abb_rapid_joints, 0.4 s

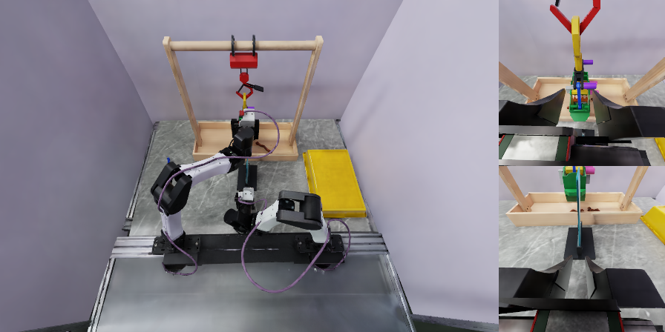R joints 79 114 44 37 82 32, 223 11 82, 100 -6 -7, -6 -100 0, 28. L joints -46 107 78 24 -44 -3, 461 12 273, 100 -2 -5, -2 -100 -2, 61. Camera -184 0 968, 53 -1 -85, -1 -100 0
T_ROB_R: MoveAbsJ [79.3,114.3,44.3,37.1,82.3,32.2], vmax, fine, tool0;
T_ROB_R: g_MoveTo 28.0;
T_ROB_L: MoveAbsJ [-45.9,106.7,77.5,23.8,-43.6,-2.9], vmax, fine, tool0;
T_ROB_L: g_MoveTo 61.5;

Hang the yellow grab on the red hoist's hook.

T_ROB_R: g_MoveTo 27.9;
T_ROB_L: MoveAbsJ [-46.9,104.6,75.4,26.6,-45.6,-3.1], vmax, fine, tool0;
T_ROB_L: g_MoveTo 61.6;
